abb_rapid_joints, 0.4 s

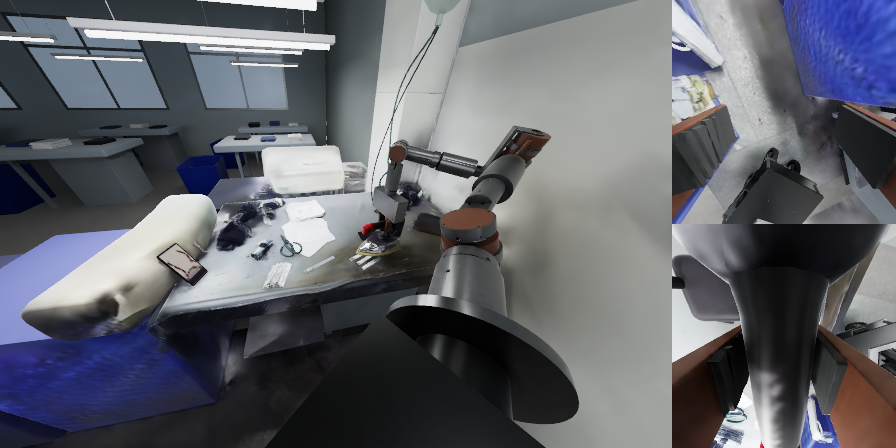R joints -24 -14 35 -112 101 99 135, 426 -634 155, -1 0 -100, -93 37 0, 34. L joints -114 -106 74 -120 23 121 -25, 575 451 -24, 27 0 -96, 61 -78 17, 72. Torso joints 441. Base. Head -46 34. Camera 127 -52 593, 58 -58 -57, -71 -71 1
T_ROB_R: MoveAbsJ [-23.9,-13.8,35.4,-112.1,101.4,98.8,135.0], vmax, fine, tool0;
T_ROB_R: g_MoveTo 34.1;
T_ROB_L: MoveAbsJ [-114.4,-106.4,74.1,-119.6,23.1,121.4,-24.8], vmax, fine, tool0;
T_ROB_L: g_MoveTo 72.0;
Set_torso [440.8];
Set_base [0.0,0.0,0.0];
Set_head [-45.7,34.4];

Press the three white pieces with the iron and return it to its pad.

T_ROB_R: MoveAbsJ [-25.0,-4.6,38.1,-115.8,98.9,99.9,138.1], vmax, fine, tool0;
T_ROB_R: g_MoveTo 0.0;
Set_base [0.0,0.0,0.3];
